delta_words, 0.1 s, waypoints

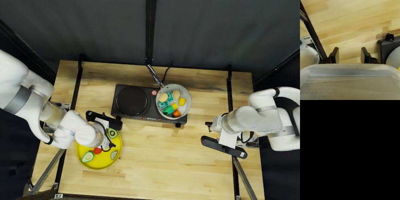R 316 882 137, 0 100 0, -94 0 33, 46. L -226 984 94, 0 100 0, -95 0 31, 64. Camera 1084, 1 95 31, 100 -1 0

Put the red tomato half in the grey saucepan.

R left 1 up 1 tipaway 0 open 1 L left 55 down 25 away 3 cw 10 open 1
